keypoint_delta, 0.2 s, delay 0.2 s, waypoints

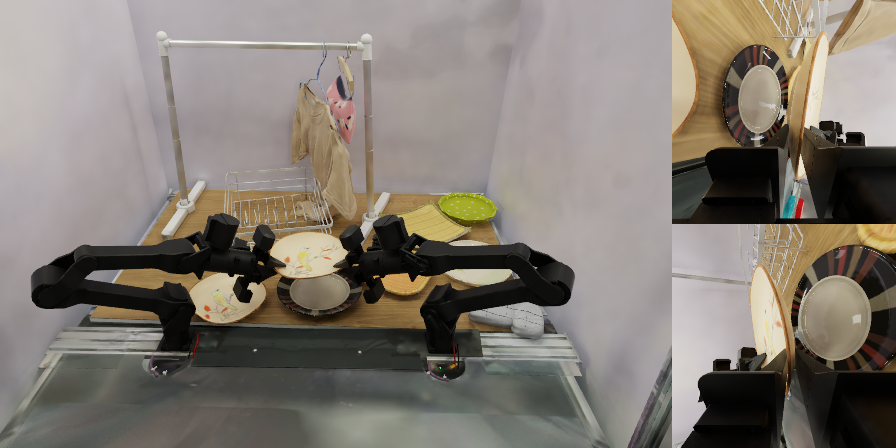R 5 696 942, -79 42 45, 37 91 -21, 6. L -136 698 943, 80 43 41, 39 -90 19, 7. Camera 822, 0 52 85, 100 0 0

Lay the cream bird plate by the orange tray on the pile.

R500500500491480503507519495 L500501500497504498502492501
